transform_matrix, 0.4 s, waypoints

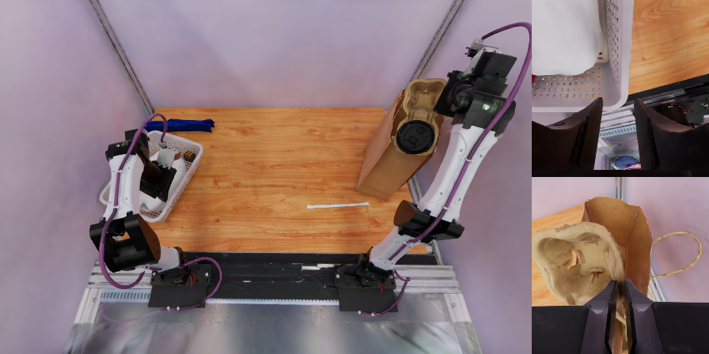R 370 -452 432, 80 -30 -52, -35 -94 0, 10. L 222 372 163, 15 -6 -99, -35 -94 1, 36. Camera -172 12 954, 51 1 -86, 1 -100 -1
right matrix: 0.486 -0.351 0.800 0.370 -0.181 -0.936 -0.301 -0.452 0.855 0.001 -0.519 0.432; gripper: 0.010
left matrix: 0.925 -0.348 0.153 0.222 -0.342 -0.938 -0.063 0.372 0.165 0.006 -0.986 0.163; gripper: 0.036

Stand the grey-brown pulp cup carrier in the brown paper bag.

right matrix: 0.360 -0.354 0.863 0.389 -0.137 -0.935 -0.327 -0.472 0.923 0.000 -0.385 0.463; gripper: 0.004
left matrix: 0.925 -0.347 0.152 0.222 -0.342 -0.938 -0.062 0.373 0.164 0.006 -0.986 0.162; gripper: 0.037
